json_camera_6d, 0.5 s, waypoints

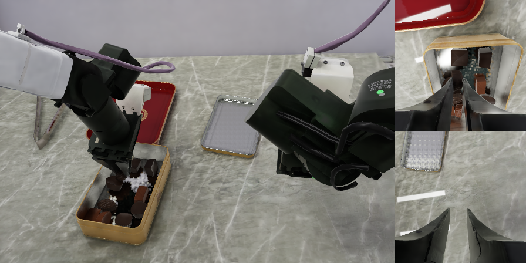R 159 36 512, 14 -12 98, 99 8 -13, 27. L -142 66 630, 12 45 88, 97 13 -19, 17. Camera 516, -2 -73 -68
{"right": {"position": [0.159, 0.036, 0.512], "rotation": [0.061, -0.989, -0.134, 0.989, 0.078, -0.129], "gripper": 0.027}, "left": {"position": [-0.142, 0.066, 0.630], "rotation": [0.198, -0.883, 0.425, 0.973, 0.126, -0.191], "gripper": 0.017}}

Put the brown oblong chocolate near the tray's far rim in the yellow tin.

{"right": {"position": [0.159, 0.036, 0.512], "rotation": [0.061, -0.989, -0.134, 0.989, 0.079, -0.129], "gripper": 0.026}, "left": {"position": [-0.134, 0.050, 0.637], "rotation": [0.172, -0.909, 0.380, 0.976, 0.106, -0.189], "gripper": 0.032}}
